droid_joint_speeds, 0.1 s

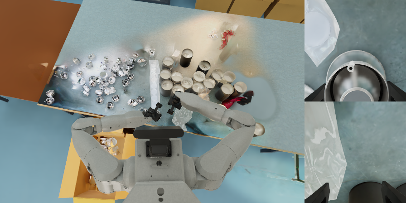R joints -53 -49 84 104 31 2 75, 468 -159 91, -1 -1 -100, 51 86 -2, 60. L joints 47 41 -93 -112 91 35 -47, 415 -3 58, 33 -27 -90, -63 -78 1, 66. Camera 57 16 1399, 33 0 -94, -3 -100 -2

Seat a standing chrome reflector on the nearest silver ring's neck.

[0.00, 0.00, 0.00, 0.00, 0.00, 0.00, 0.00, 0.34, -0.01, -0.01, -0.01, 0.02, -0.03, -0.02, 0.01, 0.33]
